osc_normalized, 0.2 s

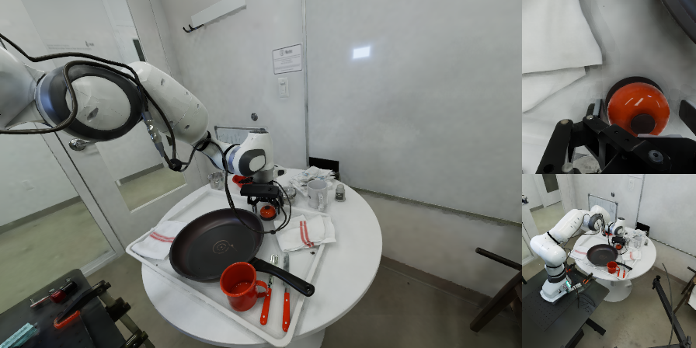R 715 -56 16, -4 2 -100, -32 95 4, 89. Camera 208 -462 517, 70 56 -44, 56 -81 -14

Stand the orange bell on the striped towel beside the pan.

[-0.003, 0.001, 0.002, 0.000, 0.000, 0.000, -1.00]
